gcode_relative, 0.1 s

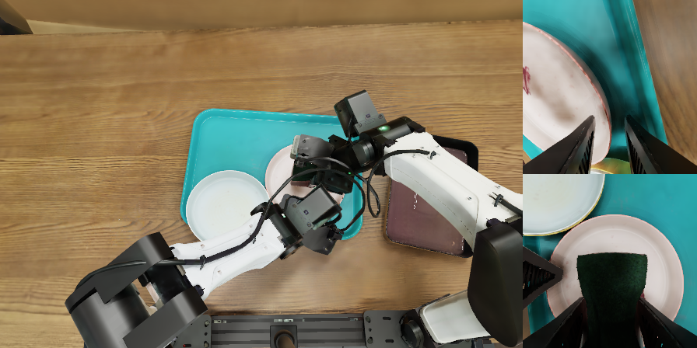R 307 -71 82, 7 42 -90, 97 -23 -3, 45. L 228 -22 29, 34 -14 -93, -84 40 -37, 26. Camera 67 37 788, 33 1 -95, -2 -100 -2

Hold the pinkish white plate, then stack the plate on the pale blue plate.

T1 G91 G1 X0.0 Y0.0 Z0.0 A0.0 B0.0 C0.0 S40.1
T2 G91 G1 X0.3 Y0.0 Z0.4 A0.0 B0.0 C0.0 S26.2
